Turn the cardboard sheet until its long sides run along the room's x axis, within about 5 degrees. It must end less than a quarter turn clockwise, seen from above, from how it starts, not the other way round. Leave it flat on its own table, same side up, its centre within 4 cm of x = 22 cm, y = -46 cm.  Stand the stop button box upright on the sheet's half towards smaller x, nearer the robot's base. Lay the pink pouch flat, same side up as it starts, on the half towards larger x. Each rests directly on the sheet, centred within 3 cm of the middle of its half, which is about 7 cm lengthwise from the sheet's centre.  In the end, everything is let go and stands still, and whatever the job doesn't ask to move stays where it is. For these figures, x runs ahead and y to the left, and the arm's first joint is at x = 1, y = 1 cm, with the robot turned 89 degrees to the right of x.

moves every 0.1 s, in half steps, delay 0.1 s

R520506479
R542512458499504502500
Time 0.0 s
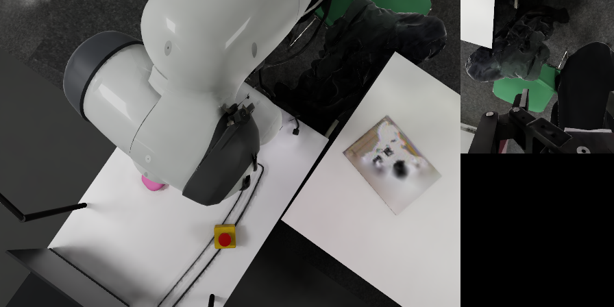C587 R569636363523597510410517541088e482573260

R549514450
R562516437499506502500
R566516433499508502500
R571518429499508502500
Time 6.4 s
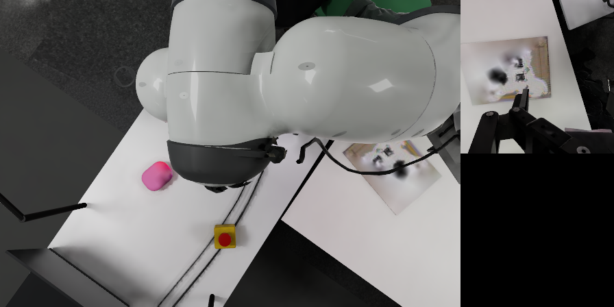C587 R609664268497600501452497588088e495570269

R431522460498556487500
R436524463497556486500
R438524463497556486500
R442524465496556488500
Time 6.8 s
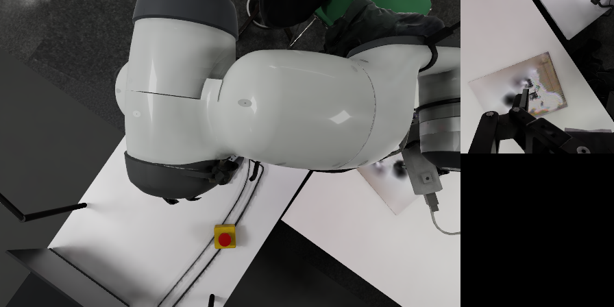C587 R599666260499600502479497598088e485571266

R445522464496556488500
R446522465494558487500
R446522465494558487500
R448522466494558487500
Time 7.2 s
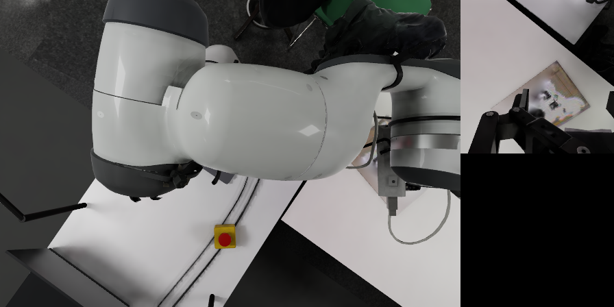C587 R591669254501600502507498600088e476573267

R448522466494556487500
R451522465491556488500
R452522467491556488500
R451522468491558488500
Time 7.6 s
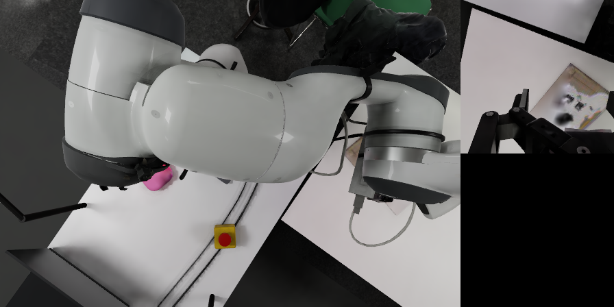C587 R584671247503600500535499594088e469575270

R453522469490558489500
R454522468490558489500
R454522468490556489500
R455522466490556489500
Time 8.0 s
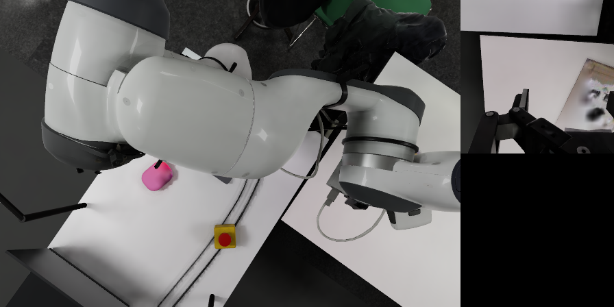C587 R577673241504600498561500580088e463577275

R455522466489556491500
R456520469489556491500
R456520469489556491500
R457522467488556493500
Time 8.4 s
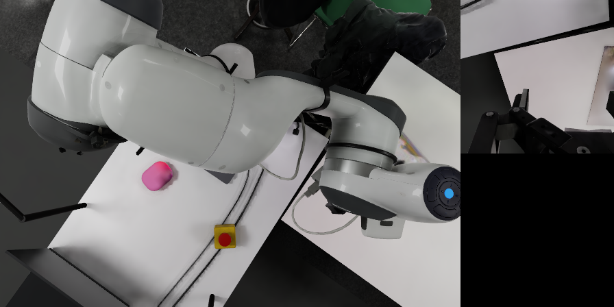C587 R570675235504600495581500559088e460578280

R457522467488558493500
R457522467488558493500
R457522467487556494500
R455522466487556494500
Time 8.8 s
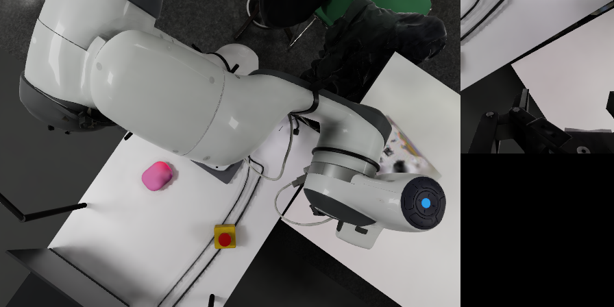C587 R563677229502600492594501534088e459578285

R457522467487556494500
R457522467487556494500
R456522469486556496500
R454522468486556496500
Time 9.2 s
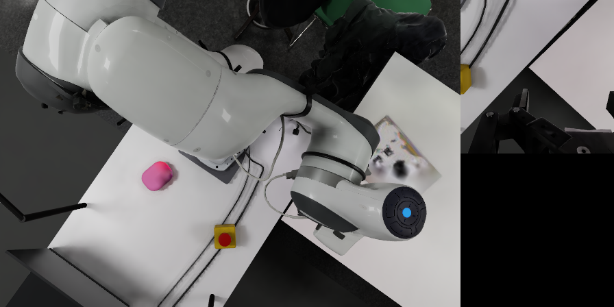C587 R556679224499599489600502505088e460578290

R454524468486556496500e498504529
R454524465487556499500e503500525
R455526466487556499500
R454526468489556498500
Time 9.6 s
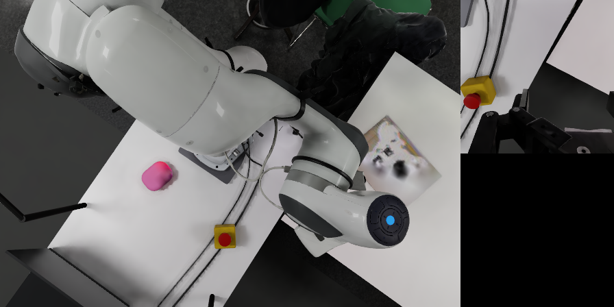C587 R549681218495599486597502477088e461578294

R451528465488556500500
R451530465488556500500
R451532465490556501500
R450532467489556503500
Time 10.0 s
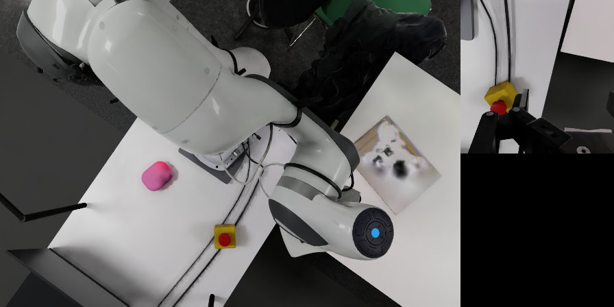C587 R540683213490599487587502450088e463577297

R447534468489556503500
R447534468489556503500
R447534468489556503500
R445534467490554505500
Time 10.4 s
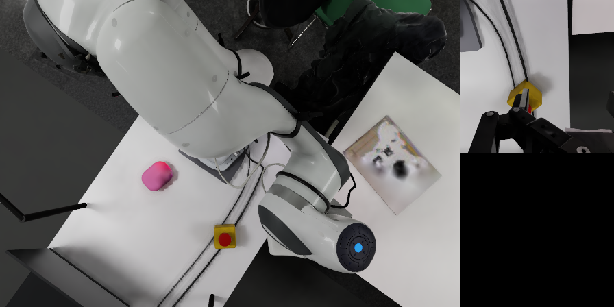C587 R532687209485598489568502427088e468575298

R444534466490554505500
R442536465490556505500
R441536462490556505500
R438538460491556506500
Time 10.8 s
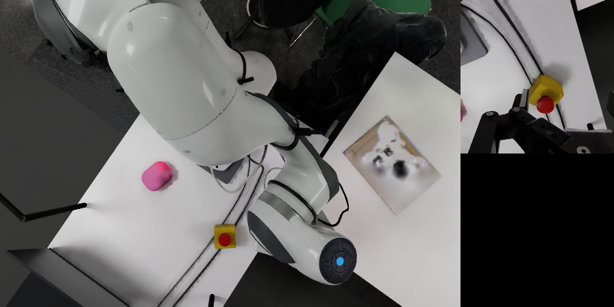C587 R522691206480598493545502411088e473573297

R436540459491556506500
R433544457494554506500e543482451
R430548458494554506500e543484444
R428554456494542506500
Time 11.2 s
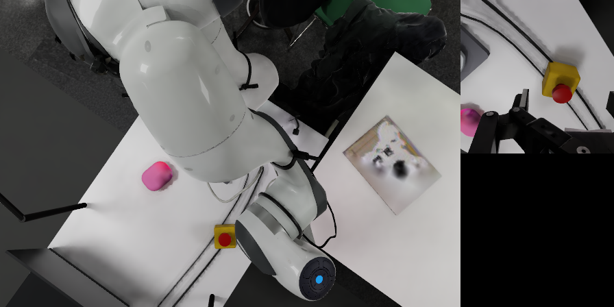C587 R512696202477597499518503402088e479571293

R433556457492530505500
R439554461492518505500
R451548468493512503500
R464542474493506503500
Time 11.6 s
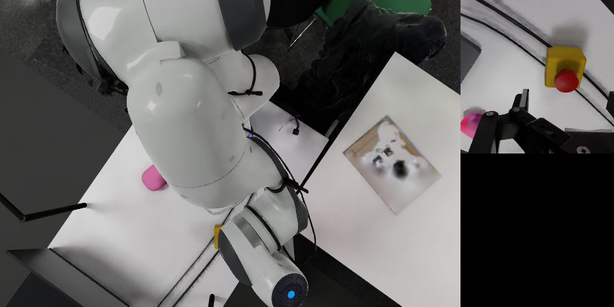C587 R502702197475597502504503400088e484569287

R474536477493502503500
R479532480495500501500
R483528482495498501500
R484524483495498501500
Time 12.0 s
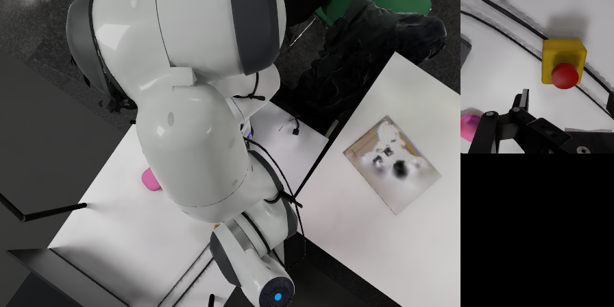C587 R498707195475597502502503400088e487569282

R485520486495496501500
R487520487495494501500
R488520488496494500500
R490518489496494500500
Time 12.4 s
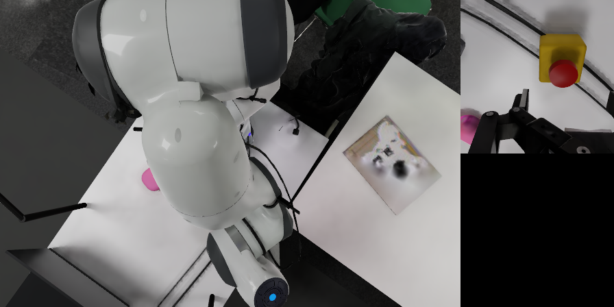C587 R496708194474596502501502400088e488569279

R495514490496494500500
R498510492496494500500
R501506494496494500500
R503506495494494499500
